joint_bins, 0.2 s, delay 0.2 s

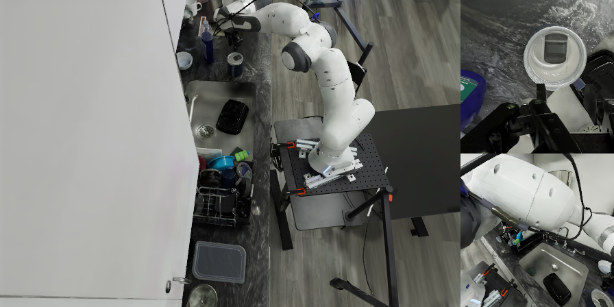R joints -56 40 -5 -75 2 114 -90, 367 -634 348, -3 0 -100, -47 88 1, 41. Camera 524 559 1489, -5 -44 -89, -99 12 0

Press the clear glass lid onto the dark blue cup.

done
